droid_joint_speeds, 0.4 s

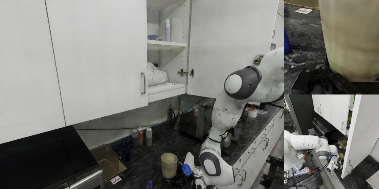R joints -25 94 11 -82 131 124 -5, 603 -10 26, 83 38 -40, 42 -91 0, 75. Camera 147 513 685, 77 -59 -23, -61 -79 -2

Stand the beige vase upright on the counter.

[-0.01, 0.00, 0.01, -0.01, 0.03, 0.00, -0.02, 0.00]
